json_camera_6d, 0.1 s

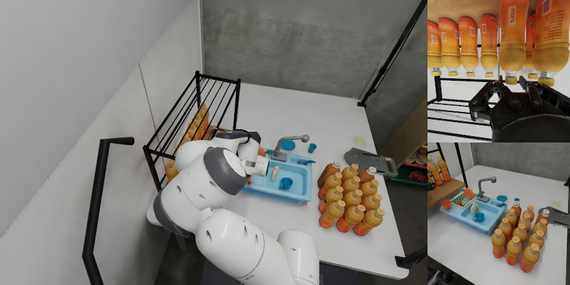R -96 43 1081, -89 -16 43, -41 69 -60, 51. Camera 1152, 0 -65 -76
{"arm": {"position": [-0.096, 0.043, 1.081], "rotation": [0.203, 0.709, 0.676, -0.415, 0.687, -0.597], "gripper": 0.051}}

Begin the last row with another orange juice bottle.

{"arm": {"position": [-0.096, 0.043, 1.081], "rotation": [0.203, 0.709, 0.676, -0.415, 0.687, -0.597], "gripper": 0.012}}
